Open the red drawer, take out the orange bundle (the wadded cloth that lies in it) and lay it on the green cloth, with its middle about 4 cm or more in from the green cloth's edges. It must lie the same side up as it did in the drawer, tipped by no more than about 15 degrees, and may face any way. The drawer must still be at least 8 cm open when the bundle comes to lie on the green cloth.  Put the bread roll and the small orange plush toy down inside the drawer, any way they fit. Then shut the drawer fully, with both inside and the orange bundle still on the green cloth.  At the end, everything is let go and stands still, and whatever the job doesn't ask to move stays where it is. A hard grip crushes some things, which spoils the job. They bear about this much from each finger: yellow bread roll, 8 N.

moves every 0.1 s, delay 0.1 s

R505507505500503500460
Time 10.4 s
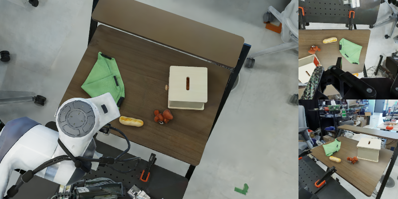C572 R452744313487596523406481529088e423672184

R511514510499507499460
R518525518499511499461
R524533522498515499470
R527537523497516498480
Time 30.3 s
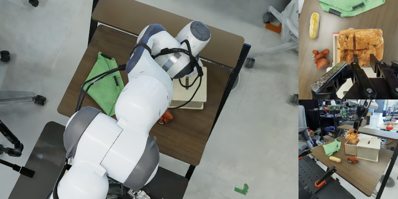C572 R508810379473596502504499600030e476689284

R498477484497501472490
R499483484498501480490
R500488486499501488490
R503493487499502494490
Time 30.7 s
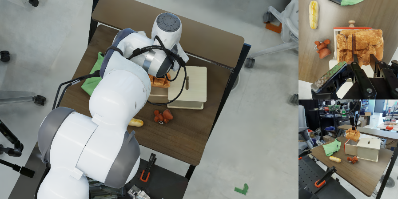C572 R506805378496600500503500600030e466681283

R506497489499502496490
R506498492499501497490
R504498494
R501498496
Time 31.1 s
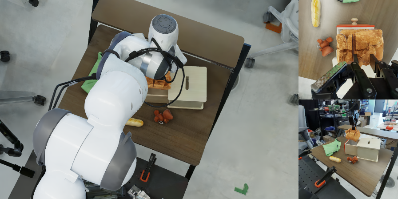C572 R507804376499600500504500600030e465679282

R500497498
R500498499
hold
hold
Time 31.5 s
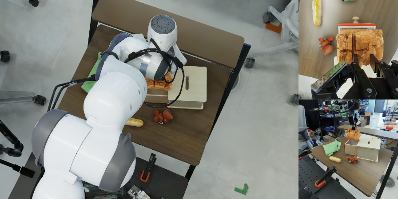C572 R508804375501600499504501600030e465679281

hold
hold
hold
hold
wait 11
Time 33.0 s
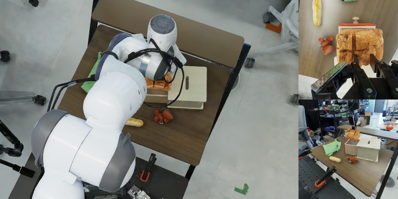C572 R507804375501600499504501600030e464679281

hold
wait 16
R489500501
R477500503
R463500504
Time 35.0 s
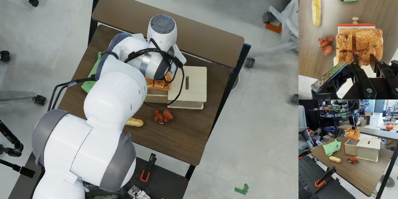C572 R507804376500600500504500600029e464679281

R454500504
R450499502
R449498501
R450496498
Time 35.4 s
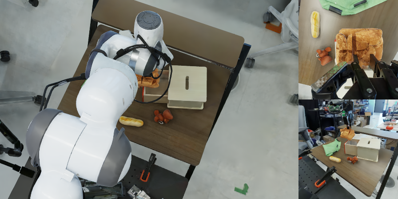C572 R494805379499600499503501600029e461679283

R450494497
R465493494
R465493494
R463493494
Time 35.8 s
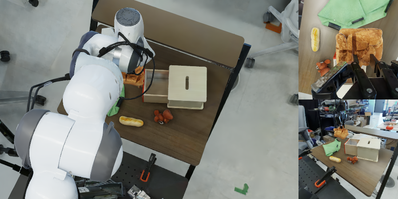C572 R481805381499600499503501600029e457678283

R457494496
R465494495
R463494495
R462495495
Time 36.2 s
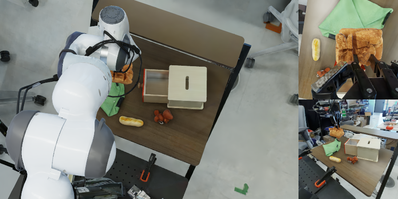C572 R469805383499600499503501600029e453677284

R457495496
R466495495
R466501496
R466506496
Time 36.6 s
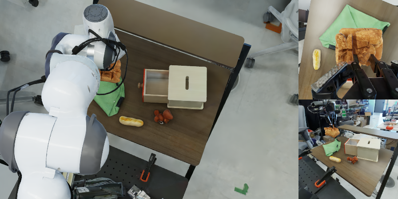C572 R458805384499600499503501600029e449676284

R463512497
R470525497
R479538497
R490547497
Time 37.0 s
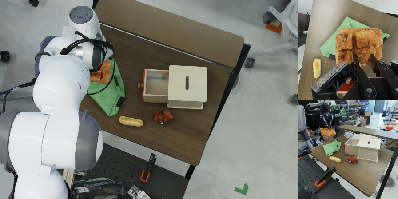C572 R448809384499600499503501600029e447678286

R498553497
R502553498
R503540499
R504529501
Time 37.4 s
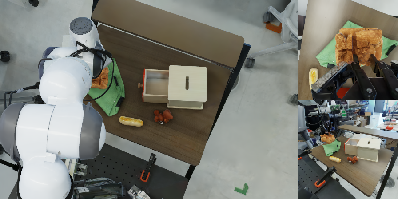C572 R445824383498600499503501600029e447683292

R505521503501501498490
R507516503501501497490
R509515502501501497490
R508511501501501497490
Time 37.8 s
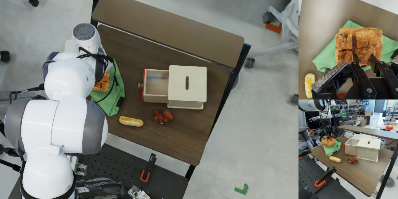C572 R446831383498600499504501600029e448688295

R506507501
R504503501
R504500501
R504500501501501497521
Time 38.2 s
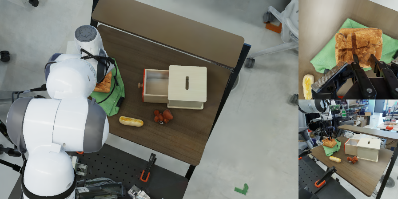C572 R447833383498600499504501600029e448689297

R503500500500501498521
R501500500500500499521
R501500499500500499513
R501500499500500500505
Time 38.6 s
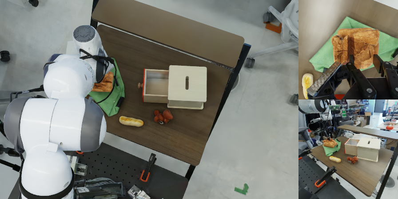C572 R447833384500600500504500600047e446689297

hold
hold
hold
hold
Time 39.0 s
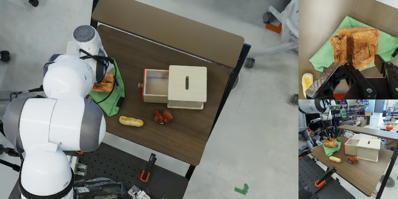C572 R448833384501600500504500600050e446689297

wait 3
R502487496
R505475492
R513472480500501500500
R521472467499503501500
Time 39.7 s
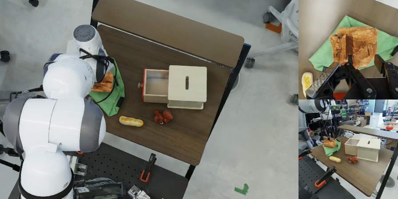C572 R448831384501600500505499600050e446688296

R526475455499503501500
R520482461
R519488460500502501500
R519494459500502501500
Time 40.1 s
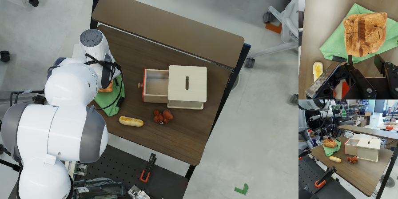C572 R456826376502600500508500600050e449682290

R522497456500503502500
R518497463
R520499463
R520502463501502501500
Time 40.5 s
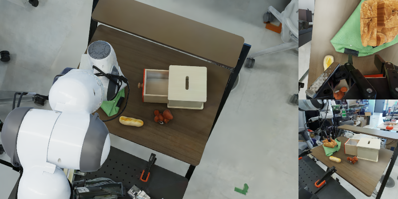C572 R462827365501600499512501599050e451678286

R522505459
R518504466
R518506466500501501500
R519508466500502501500
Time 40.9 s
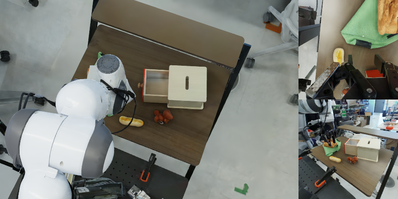C572 R469831355501600499514500599050e453677284

R522511464
R518509470
R516513474501501501500
R513515479
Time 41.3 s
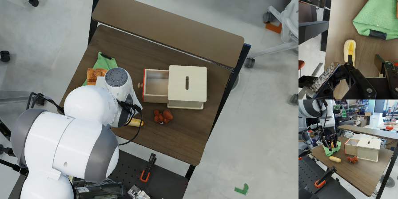C572 R475835346501600499516501599050e456677283

R511517482
R510518485501500501500
R508515489
R506514494
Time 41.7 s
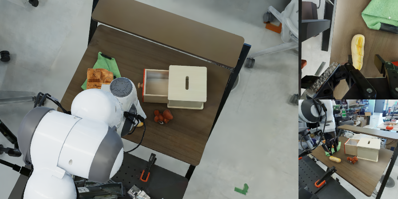C572 R478839341501600500518500598050e458679284

R504513497
R503512499
R503512500
R503511501
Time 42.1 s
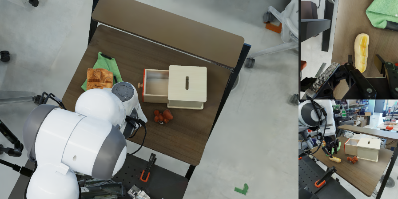C572 R479843339501600500518500598050e459681286

R504512502
R504510503
R505508503
R505505504
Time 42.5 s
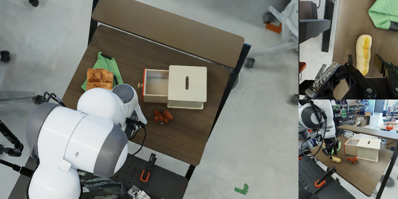C572 R479845338501600500518500598050e460682287

R505503504
R504502504
R504502504
R503502503
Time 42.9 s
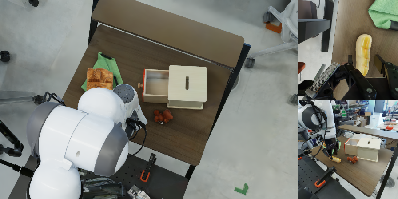C572 R479846339501600500518500598050e460683288

R502502502
hold
hold
hold
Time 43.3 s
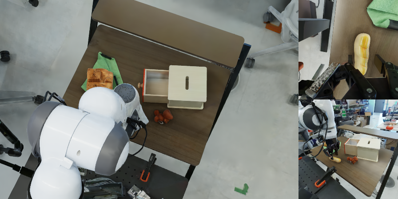C572 R480846339501600500517500599050e460684288

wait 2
R500505501499502501500
R501511502499503501500
R501515502
R500518502
R499514502
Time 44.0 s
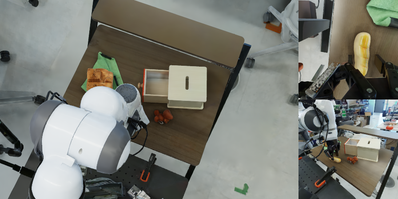C572 R480849339500600500519500598050e461685290

R498509502
R498504503501501500476
R498501503501501500476
R498500502501501500480
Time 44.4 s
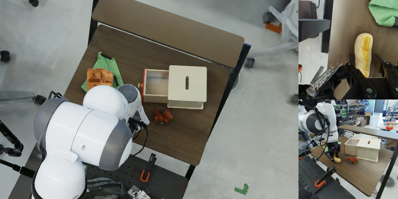C572 R480852339500600499519501598042e462688291

R498500502501500500490
R498500502
R498500501
R498500500
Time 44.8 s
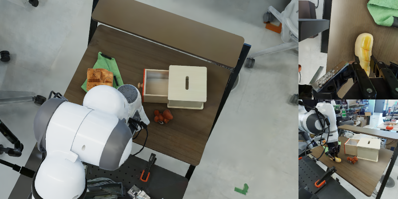C572 R481852340500600500519500598026e462688291

R498500500
R498500500
hold
hold
hold
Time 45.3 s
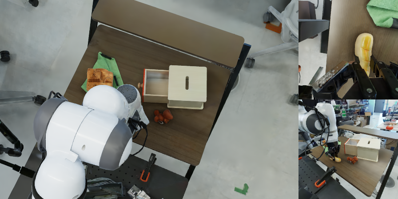C572 R480852340500600500519500598026e462688291

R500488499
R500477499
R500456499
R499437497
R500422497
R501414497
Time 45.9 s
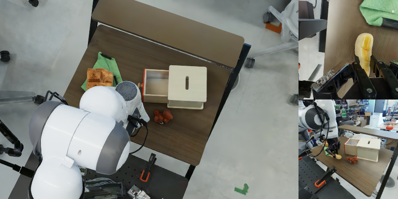C572 R481844343501600502519498598026e460683287

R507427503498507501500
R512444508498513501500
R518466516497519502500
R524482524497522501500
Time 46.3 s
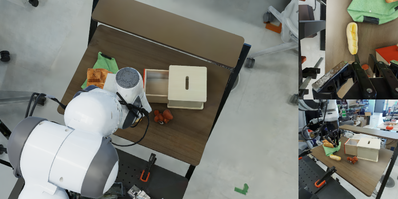C572 R484824347501600502526498596026e456672277

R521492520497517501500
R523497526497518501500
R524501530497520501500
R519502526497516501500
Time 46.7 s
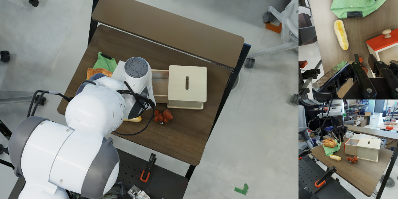C572 R490820353500600502544498590026e457673277

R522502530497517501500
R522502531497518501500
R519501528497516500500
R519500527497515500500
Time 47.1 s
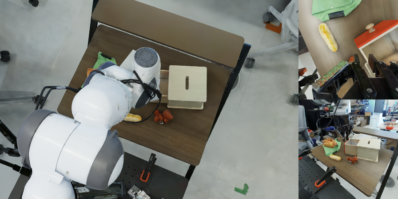C572 R496821361500600502559498581026e459677282

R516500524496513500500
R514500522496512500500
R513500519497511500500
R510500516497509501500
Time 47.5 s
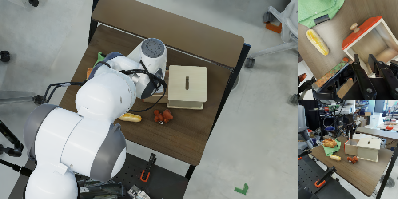C572 R501821368500600502569499572026e460681286

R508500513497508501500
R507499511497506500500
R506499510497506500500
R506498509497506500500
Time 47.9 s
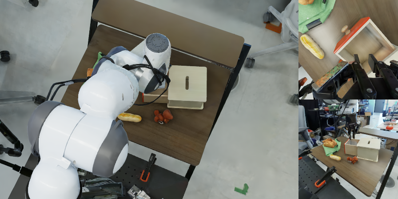C572 R504821372500600502574499567026e460683288

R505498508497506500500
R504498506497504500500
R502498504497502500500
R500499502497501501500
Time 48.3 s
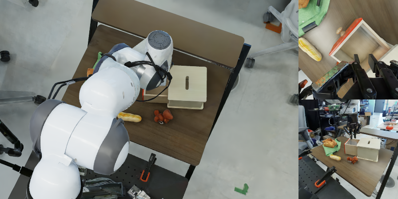C572 R506821374500600502577499564026e461685289

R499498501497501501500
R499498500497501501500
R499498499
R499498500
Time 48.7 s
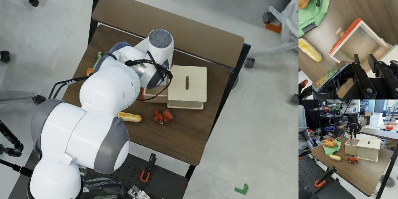C572 R506821374500600501577500563026e461685290

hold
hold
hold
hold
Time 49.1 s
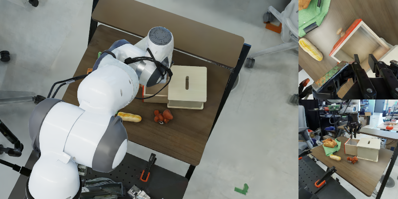C572 R505820375499600499577501563026e460686291

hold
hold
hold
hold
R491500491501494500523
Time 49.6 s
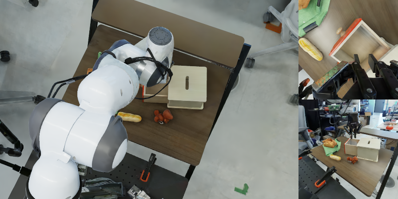C572 R506821374499600499578501563026e460686291

R483500482501489500523
R473499471501482500520
R466497463502477499511
R469493466502479499500
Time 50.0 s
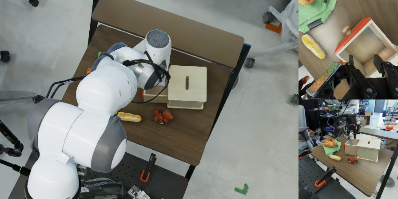C572 R502823371499600498572503569048e459685290

R468490463502478499500
R467489461503477499500
R471490466503479499500
R469491463503478499500
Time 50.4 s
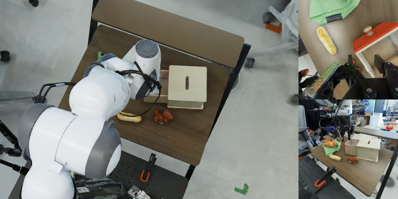C572 R494823362498600497558503582050e456679285

R467492462503475498500
R473492468503479498500
R473495468503477499500
R474497469503475499500
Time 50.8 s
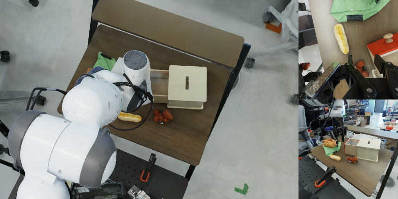C572 R486823354499600497542503591050e454675281

R476511472503479499500
R479523475503485499500
R483530479503490499500
R489534487503493499500
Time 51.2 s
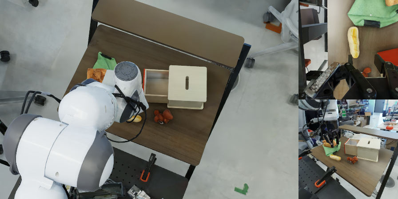C572 R480827346499600497527503596050e454674280

R494535494503494499500
R496532499503495499500
R498527502503495499500
R498520505503495499500
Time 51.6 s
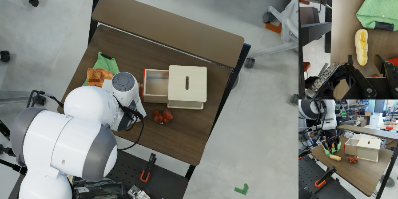C572 R478837342500600497525503597050e455678284

R498516507503496499500
R498512507503496500500
R498511507503496500500
R498510506503496500500
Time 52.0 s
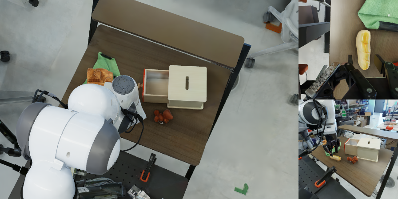C572 R478842342500600497525503597050e456681288

R498510506503496500500
R498510505503496500500
R498508505503496500500
R498506506503496500500
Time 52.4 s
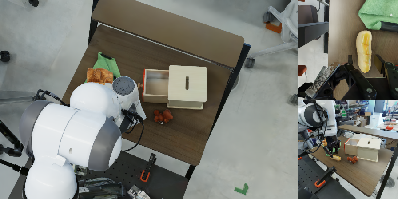C572 R478845342500600497524503597050e456684290

R498503506503496500500
R498501506503496500500
R497500505503496500500
R497499505503497500500
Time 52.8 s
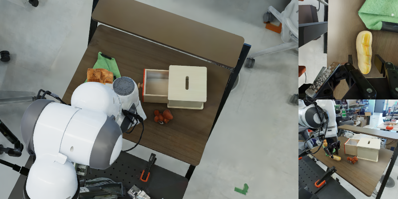C572 R478847343500600497524503597050e457685291

R497499503503497500500
hold
hold
R500500497
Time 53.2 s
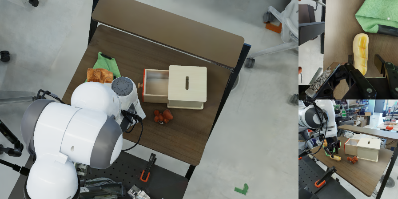C572 R478847344500600500521500598050e457685291

R500499497
R500499498
hold
hold
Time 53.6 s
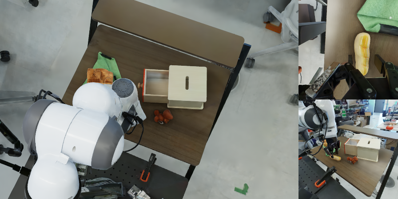C572 R478847344500600500521500598050e457685291

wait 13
R501506502499499500500
R502513504499497500500
R502518504
R502522504
R502521505
R503518506
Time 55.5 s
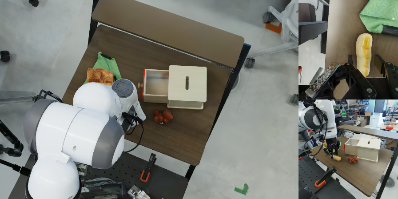C572 R477848343500600499520501598050e458686291

R503514507501499500476
R503511508501499500476
R503509507501499500480
R503509507501499500489
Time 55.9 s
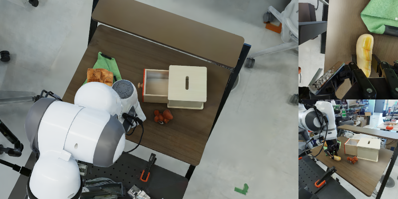C572 R478850343500600499519501598032e458687292

R502509506
R502508504
R501505502
R500502501
